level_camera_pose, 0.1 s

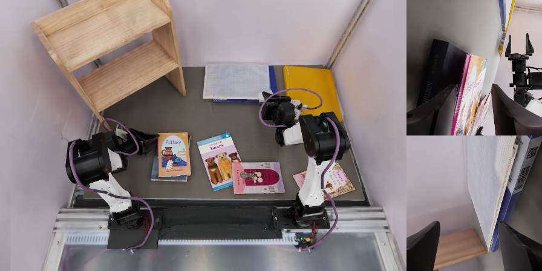R 237 875 659, -3 29 96, -1 96 -29, 59. L -241 903 488, 61 33 72, 22 -94 25, 35. Camera 954, -4 87 48, 100 4 0
R559719415497529596499596471059 L440726372561533572522406525035

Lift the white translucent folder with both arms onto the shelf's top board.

R559719415497529596499596471060 L437727364563536569523407528036
